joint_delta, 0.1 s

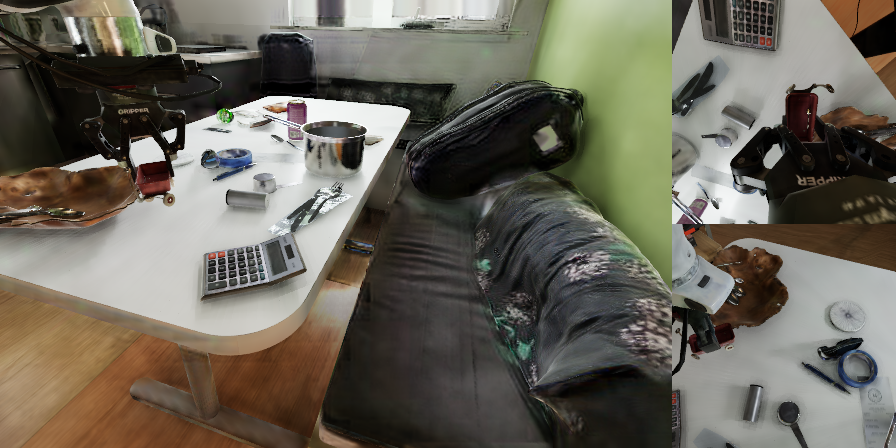R joints 10 9 -3 -147 0 159 -59, 457 46 107, 4 -3 -100, -91 42 -5, 50. Camera 265 -509 318, 66 55 -51, 65 -76 3

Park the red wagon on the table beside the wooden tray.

R481554507537539501491460
